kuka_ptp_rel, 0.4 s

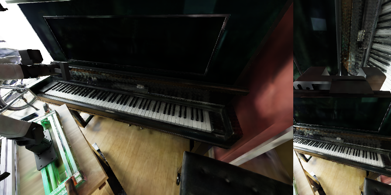R joints 51 75 45 6 20 99, 281 319 229, 80 45 -39, -34 -19 -92, 28. Camera 229 -495 537, 48 54 -69, 72 -69 -4

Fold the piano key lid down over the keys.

PTP_REL {A1 1.07, A2 -2.42, A3 -0.62, A4 -4.52, A5 0.48, A6 1.11}
GRIP(40.3)
